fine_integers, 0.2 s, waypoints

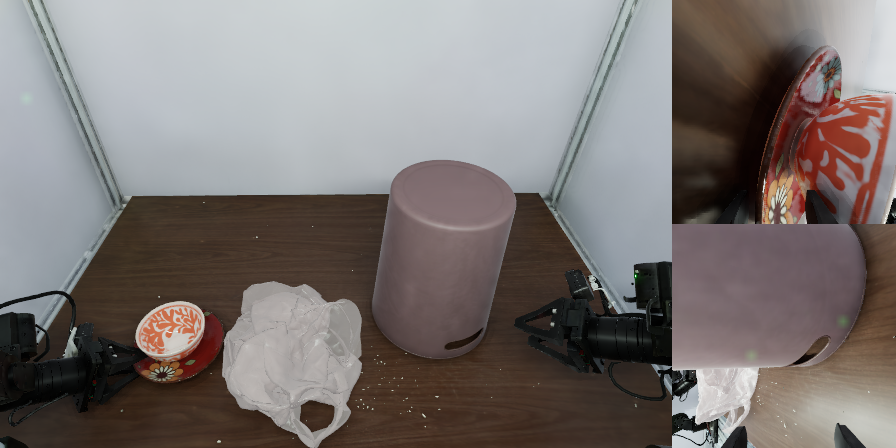R 228 -298 116, 49 70 -53, -2 -60 -80, 54. L 236 342 26, 55 -65 -51, 34 -38 86, 31. Camera -174 1 661, 78 0 -63, 0 -100 -1
22783,-29816,11552,-21577,2972,-5496,5393,23602,34179,2566,20021,7480,4097,3126

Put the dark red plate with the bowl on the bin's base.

22780,-29815,11546,-21577,2973,-5494,5472,23642,34174,2454,20005,7453,4118,0
